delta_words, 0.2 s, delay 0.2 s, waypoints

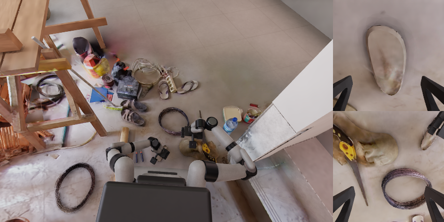R 190 1077 459, -1 100 1, -100 -1 8, 89. L -8 1362 440, 7 99 11, -85 0 53, 88. Camera 1415, 2 85 52, 100 -3 0

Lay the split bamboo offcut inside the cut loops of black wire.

R right 0 tipaway 0 L right 1 down 3 away 6 ccw 2 open 1
